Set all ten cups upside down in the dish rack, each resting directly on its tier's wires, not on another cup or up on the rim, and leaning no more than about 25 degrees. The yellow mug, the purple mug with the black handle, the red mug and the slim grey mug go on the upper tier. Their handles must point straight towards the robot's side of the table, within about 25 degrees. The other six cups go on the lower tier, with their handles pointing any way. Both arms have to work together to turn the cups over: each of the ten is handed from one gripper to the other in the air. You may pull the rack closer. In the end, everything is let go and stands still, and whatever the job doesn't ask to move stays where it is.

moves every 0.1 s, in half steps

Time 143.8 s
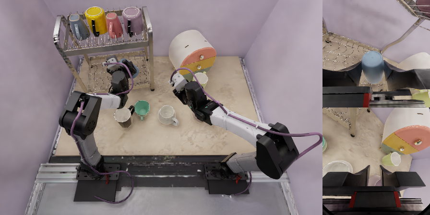C561 R531673373474547584576457548033 L450669413482497598589458516064

R522522536472508515500 L457508564502484522490
R523524538470508516500 L456504569500484523490
R532522548468510517500 L452502586498484527490
R527520540473508514500 L458512570496486524490
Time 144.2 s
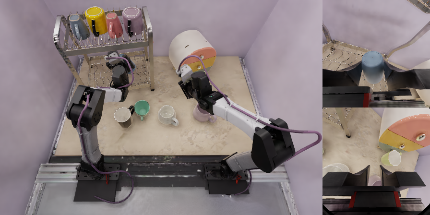C561 R537674380474553580582468547033 L446669423476494597592467521064

R525522537472508515500 L459526567488486526490
R526524535470508516500 L457528568484488528490
R534522545468510517500 L456522581483488529490
R531522540472508515500 L457520568485488525490
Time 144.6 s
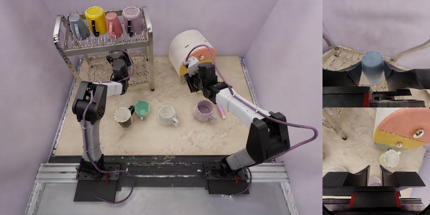C561 R543674387474559576587479545033 L441671434472496596594479526064

R525524529473506514500 L460520557484490524490
R518526522475504513500 L467520546483492522490
R517524520478504514500 L470516544485494518490
R517522520480504513500 L472512538487494517490
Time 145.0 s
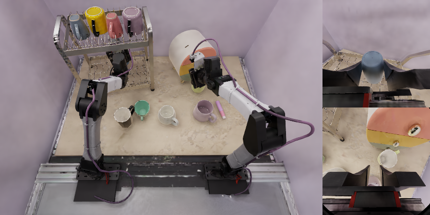C561 R546674390473563572589488544033 L438672440470499595595489530064

R513522518482504509500 L472512531489494513490
R509520515484502508500 L474514527491496512490
R507518515485502507500 L478514525492496510490
R508518514487504506500 L480512524492496510490
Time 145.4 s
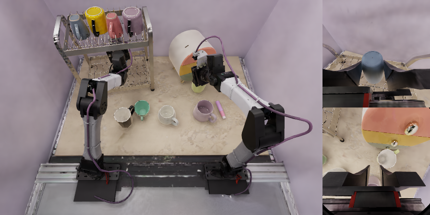C561 R549675392471566569590494544033 L435673444468501595595496532064

R511518514487504506500 L481508526494496509490
R509518515487504506500 L482506525494496509490
R508518514489504505500 L484508519497498507490
R504518510489502502500 L485510514
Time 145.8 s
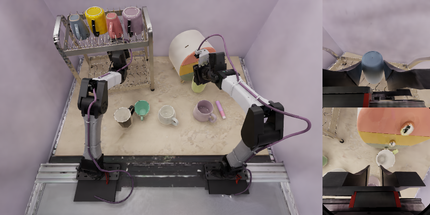C561 R550675394470567568590497542033 L434672447468502595595499532064

R501520506491502501500 L486510508
R500518507491502501500 L489510509
R500518507493502500500 L491508508
R500516507494502501500 L491508508
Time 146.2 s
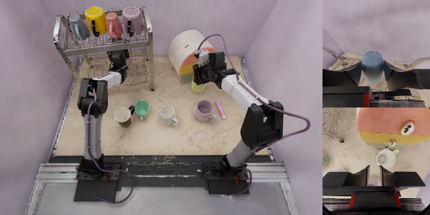C561 R550676394470568567591498542033 L434673447468502595595501532064

R501516506 L491506508
R501510502 L494500506
L498494504
R501496502 L501492502
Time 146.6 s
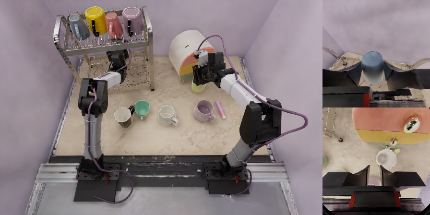C561 R550677394470569566591499542033 L432674448467502594594501533064

R501496502 L503494501
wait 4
R498522513 L502510499
R500546526 L502520499
R495564534 L501530497
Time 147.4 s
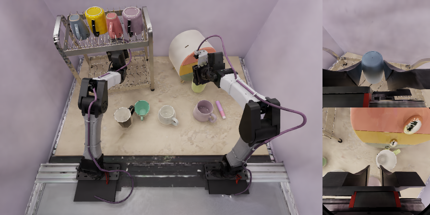C561 R550680396470569566591499542033 L432674448467502594594501533064

R491574536 L501536497498500501490
R492558526 L500538496
R493540516 L500538496
R494526506 L500536493
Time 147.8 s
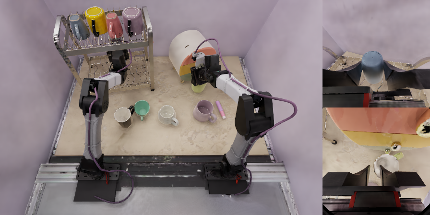C561 R549687401470569566591499541033 L432677448467502594594501533064

R497520499 L500538493
R497522495 L499534491
R498526492 L499532491
R498526489 L499530491
